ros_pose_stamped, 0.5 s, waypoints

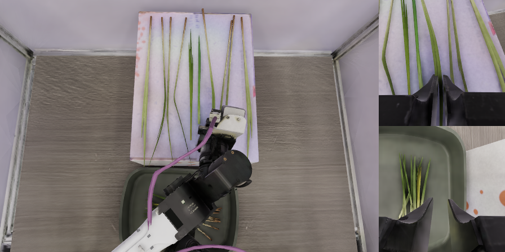R 198 38 162, 41 66 -63, 87 -7 49, 21. L 438 -75 265, 92 -13 -36, -17 -98 -7, 6. Camera 298 -5 851, 21 -2 -98, -1 -100 2
right_pose: {position: {x: 0.1982, y: 0.0384, z: 0.1623}, orientation: {x: -0.595, y: -0.679, z: -0.424, w: 0.072}}
right_gripper: {position: 0.0209}
left_pose: {position: {x: 0.4378, y: -0.0752, z: 0.2654}, orientation: {x: 0.821, y: -0.089, z: 0.564, w: 0.019}}
left_gripper: {position: 0.0056}

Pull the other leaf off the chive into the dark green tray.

right_pose: {position: {x: 0.1981, y: 0.0383, z: 0.1622}, orientation: {x: -0.595, y: -0.679, z: -0.424, w: 0.072}}
right_gripper: {position: 0.0216}
left_pose: {position: {x: 0.4345, y: -0.0799, z: 0.2534}, orientation: {x: 0.828, y: -0.097, z: 0.552, w: 0.015}}
left_gripper: {position: 0.0023}
